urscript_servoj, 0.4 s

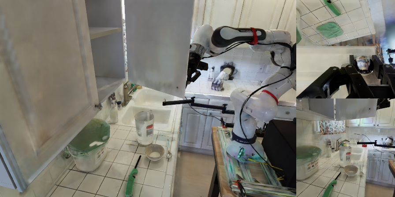R joints 28 -57 -30 -148 13 119 -62, 370 69 521, 29 61 -74, -89 45 2, 34. Camera 375 924 856, 17 -88 -44, -98 -19 0
servoj([0.4966, -0.9964, -0.5310, -2.5860, 0.2212, 2.0756, -1.0752])
rq_move(156)

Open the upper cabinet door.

servoj([0.5298, -1.0133, -0.7057, -2.4659, 0.1311, 1.8436, -1.2847])
rq_move(254)
